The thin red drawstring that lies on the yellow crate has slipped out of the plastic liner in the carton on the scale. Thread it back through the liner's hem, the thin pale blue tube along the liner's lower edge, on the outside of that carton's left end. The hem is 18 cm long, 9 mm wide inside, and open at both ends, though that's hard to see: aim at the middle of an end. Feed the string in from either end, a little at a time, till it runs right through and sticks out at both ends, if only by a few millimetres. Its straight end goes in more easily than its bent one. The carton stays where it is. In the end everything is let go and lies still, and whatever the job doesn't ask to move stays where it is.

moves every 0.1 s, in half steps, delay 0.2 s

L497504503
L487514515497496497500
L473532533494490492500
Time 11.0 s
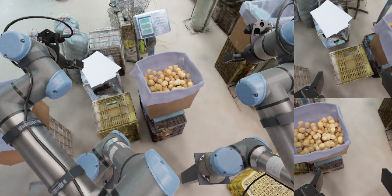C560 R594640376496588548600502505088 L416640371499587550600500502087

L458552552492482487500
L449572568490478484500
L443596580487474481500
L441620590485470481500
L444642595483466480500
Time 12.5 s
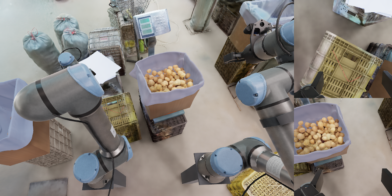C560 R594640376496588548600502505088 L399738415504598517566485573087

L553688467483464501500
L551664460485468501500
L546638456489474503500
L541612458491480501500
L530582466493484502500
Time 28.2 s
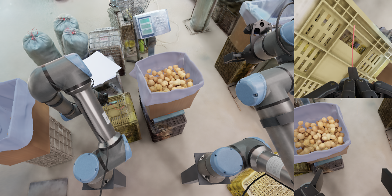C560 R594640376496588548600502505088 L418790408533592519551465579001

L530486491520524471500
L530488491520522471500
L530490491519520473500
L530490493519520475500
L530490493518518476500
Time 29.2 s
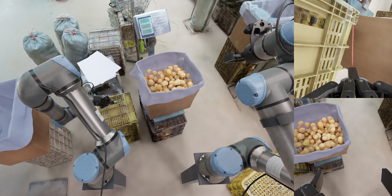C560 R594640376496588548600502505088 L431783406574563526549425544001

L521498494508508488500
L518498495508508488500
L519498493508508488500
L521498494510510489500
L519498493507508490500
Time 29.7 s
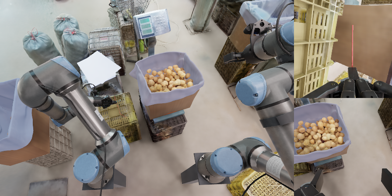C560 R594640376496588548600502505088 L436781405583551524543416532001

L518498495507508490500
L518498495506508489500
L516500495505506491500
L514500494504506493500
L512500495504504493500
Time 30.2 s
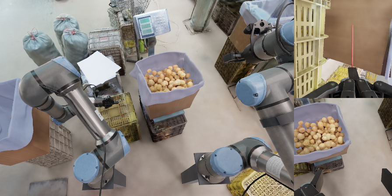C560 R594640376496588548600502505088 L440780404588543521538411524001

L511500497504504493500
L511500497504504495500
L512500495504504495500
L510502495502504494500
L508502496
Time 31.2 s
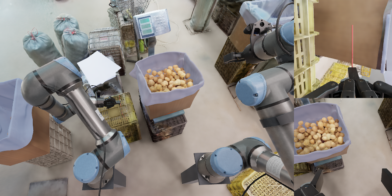C560 R594640376496588548600502505088 L444779403592535518532407517001

L507500498
L507502498501504496500
L508502496
L508502496502502494500
L508502496
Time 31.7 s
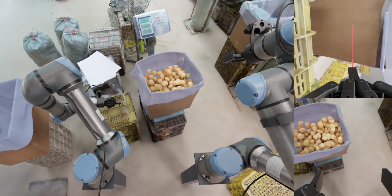C560 R594640376496588548600502505088 L445779403593533517531406515001

L508502496503502497500
L505502497
L505502497
hold
hold
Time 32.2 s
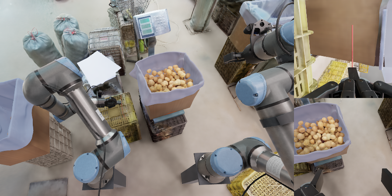C560 R594640376496588548600502505088 L446779403594531516530405513001

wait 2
L514500494
L550492481
L598478458
L636460437499500502500
L655446417
L659434404
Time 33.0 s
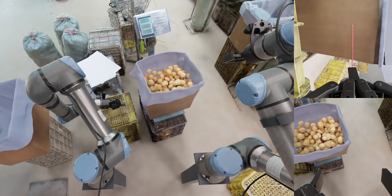C560 R594640376496588548600502505088 L458777398594531516529405513001

L644432399501502498500
L615438411
L572458439
L533478471
L507494492
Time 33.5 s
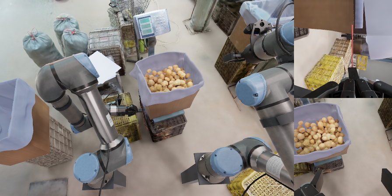C560 R594640376496588548600502505088 L489763378594531515529405513001

hold
hold
hold
hold
hold
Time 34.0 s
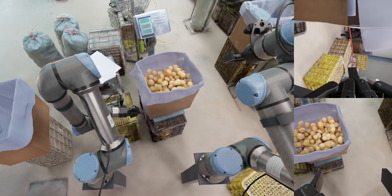C560 R594640376496588548600502505088 L492762375594531515529405513001

hold
hold
hold
hold
hold
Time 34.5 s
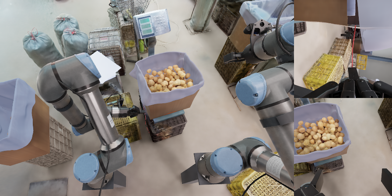C560 R594640376496588548600502505088 L491762375594531515529405513001

hold
hold
hold
hold
hold
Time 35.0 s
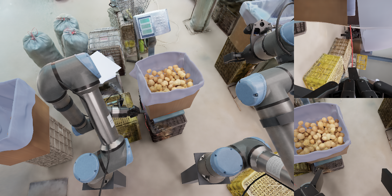C560 R594640376496588548600502505088 L491762375594531515529405513001

hold
hold
hold
hold
hold
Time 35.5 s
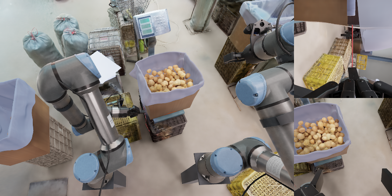C560 R594640376496588548600502505088 L491762375594531515529405513001

hold
hold
hold
hold
hold
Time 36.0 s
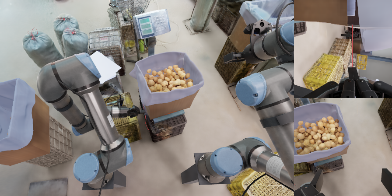C560 R594640376496588548600502505088 L491762375594531515529405513001

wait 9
L501502503
L501502504
L501502511
L500502513
L500504513
L499504510
L499502510
L499502508
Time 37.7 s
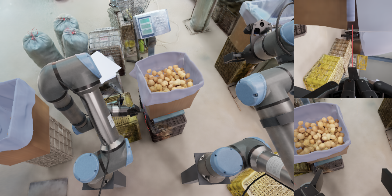C560 R594640376496588548600502505088 L491762377594531515530405513001

L500502506
L500502506
L500502506
L500502506
L501502504
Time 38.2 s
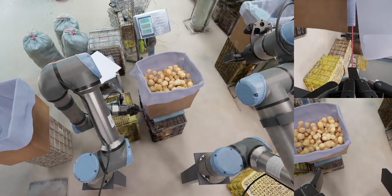C560 R594640376496588548600502505088 L491762379594531515530405513001

L500502506
L501502504
L500502506
L501502504
L500502506
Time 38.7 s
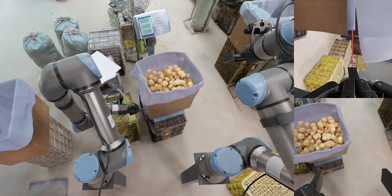C560 R594640376496588548600502505088 L491762380594531515530405513001

L501502504
L500502506
L501502504
L501502504
hold
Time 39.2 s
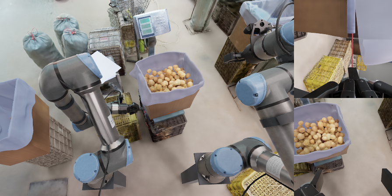C560 R594640376496588548600502505088 L490762382594531515530405513001

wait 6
L499502510496500499500
L498502518
L499502516
L500502515496500499500
L500502515
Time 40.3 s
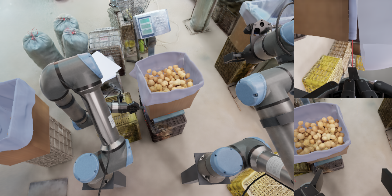C560 R594640376496588548600502505088 L490763384594531515529405515001

L498502518496500499500
L500502515
L498502514
L498502512498498499500
L498502512
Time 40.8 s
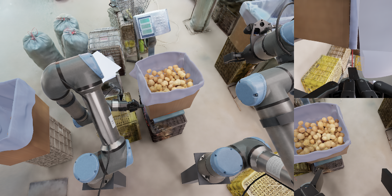C560 R594640376496588548600502505088 L490763387594531514528406517001

L499502510
L499500510
L499500510
L499500510
L498502508
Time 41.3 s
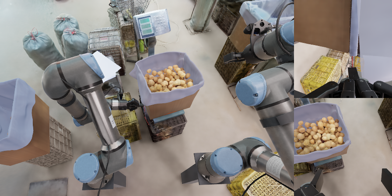C560 R594640376496588548600502505088 L490764390594530514528406518001

L498502506
L499502504
L498500506
L498500506
L500500506
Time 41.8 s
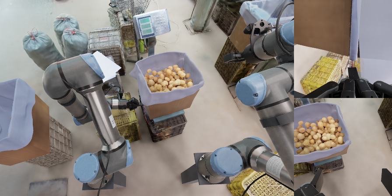C560 R594640376496588548600502505088 L489764391594530514528406518001

L501500504
L501500504
L498500506
L498502506
L498502506
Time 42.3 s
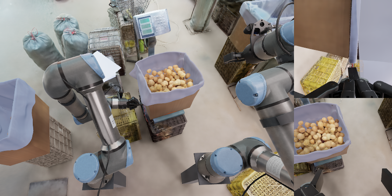C560 R594640376496588548600502505088 L489764393594530514528406518001

L498502506
L498500506
hold
hold
hold
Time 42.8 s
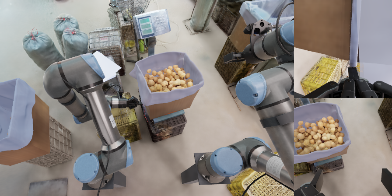C560 R594640376496588548600502505088 L489764394594530514528406518001

hold
L499508497516506503540
L497518497529510507540
L493526496541512509540
L491526495541512509528
L492526493542512507516
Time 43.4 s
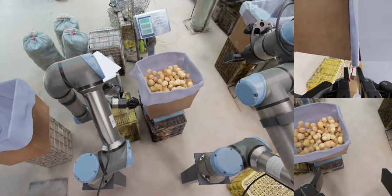C560 R594640376496588548600502505088 L489766394594531514531405506020

L492528491541512509500
L492528491541510509500
L493528489541512509500
L495528490542512507500
L495528490542512507500
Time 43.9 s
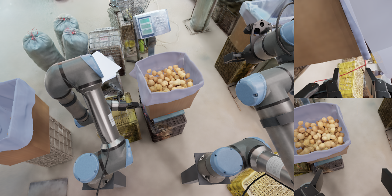C560 R594640376496588548600502505088 L487772392593532516536411472042

L496526492541512509500
L499526491541512509500
L501526492541512509500
L503524490540510507500
L502514494526506504500
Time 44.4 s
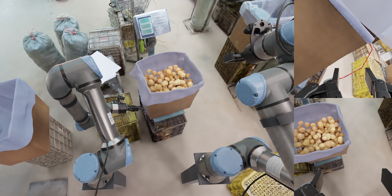C560 R594640376496588548600502505088 L486778390593533518537428441042

L502512494525506506500
L504512495527508507500
L504512495527508507500
L508512496524508504500
L507510498524508504500
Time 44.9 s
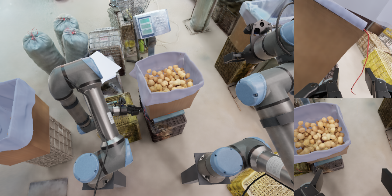C560 R594640376496588548600502505088 L487782389592533520536446424042

L509510497528508505500
L505506497518504504500
L507504498513504504500
L509504499511504504500
L509504497516504503500
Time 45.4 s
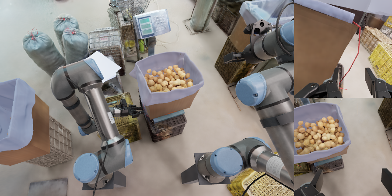C560 R594640376496588548600502505088 L489784389592532521533461414042

L507504498514504502500
L507502498512504502500
L506502500508502502500
L506502500
L504502499
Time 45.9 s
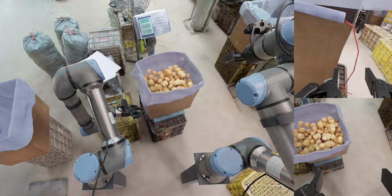C560 R594640376496588548600502505088 L490784388592532521531471410042

L507500498
L505500497
L506500500
L504502499
L506502500
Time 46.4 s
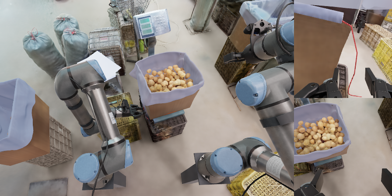C560 R594640376496588548600502505088 L492784388592532522531472409042

L506500500
L506500500
L506500500
L504502499
hold
